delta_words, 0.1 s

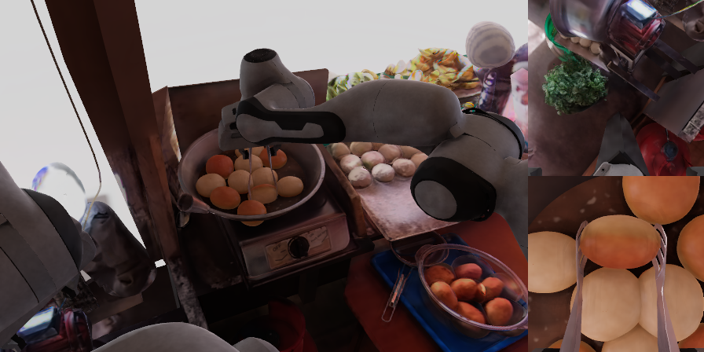R -12 741 899, -1 100 7, -98 0 -18, 57. L -307 576 342, 1 100 0, 50 0 87, 78. Camera 983, 0 67 74, 100 0 0

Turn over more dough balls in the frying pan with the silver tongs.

R left 2 down 5 away 1 ccw 1 close 1
